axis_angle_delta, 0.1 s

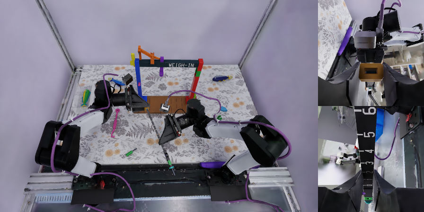R 110 8 200, -38 92 -6, 29 6 -96, 16. L 256 65 247, 9 -100 -3, -27 -6 96, 34. Camera -199 42 899, 57 -4 -82, -3 -100 2

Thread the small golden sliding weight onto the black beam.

right position: 0.0 0.0 0.0; gripper: 0.0
left position: -0.6 -0.2 0.0; rotation: 0.33 -0.35 0.88 1.1; gripper: 0.0
